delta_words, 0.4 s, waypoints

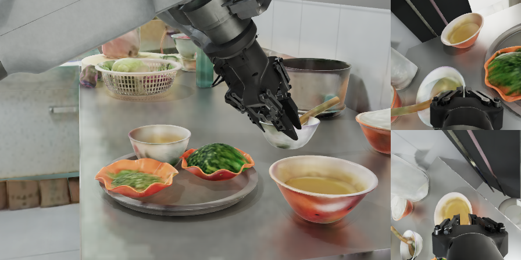R 153 220 701, 56 79 26, -37 51 -77, 23. L 159 327 1052, 44 70 -56, -89 40 -21, 6. Camera 413, 0 30 95, 100 -1 0

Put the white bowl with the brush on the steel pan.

R right 0 open 1 L left 99 up 52 near 117 tipaway 2 ccw 3 close 6
